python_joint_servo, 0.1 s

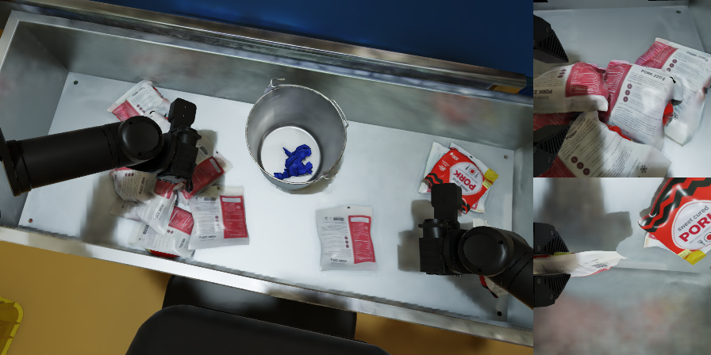R joints -35 -63 79 -102 -108 37 -87, 290 -465 133, 10 -70 -71, 8 -70 71, 18. L joints -54 47 -91 -90 126 31 87, 359 323 93, 0 55 -84, 2 -84 -55, 74. Camera 159 3 991, 24 5 -97, 19 -98 0
right.servo_j([-0.618, -1.091, 1.375, -1.775, -1.892, 0.646, -1.526])
right.gripper.move(0.018)
left.servo_j([-0.935, 0.820, -1.585, -1.565, 2.205, 0.539, 1.515])
left.gripper.move(0.074)

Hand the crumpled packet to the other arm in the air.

right.servo_j([-0.642, -1.085, 1.424, -1.756, -1.890, 0.629, -1.522])
right.gripper.move(0.000)
left.servo_j([-0.960, 0.811, -1.634, -1.547, 2.217, 0.525, 1.504])
left.gripper.move(0.075)
